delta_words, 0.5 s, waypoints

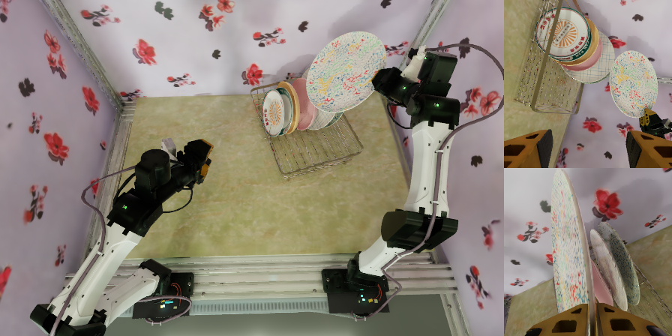R 335 584 582, -24 47 85, 83 55 -7, 4. L -125 650 387, 55 35 76, 23 -94 26, 51. Camera 982, -1 88 47, 100 2 0

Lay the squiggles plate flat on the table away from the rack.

R left 176 down 43 near 58 tipnear 3 cw 7 tipleft 24 close 4 L tipaway 0 close 1
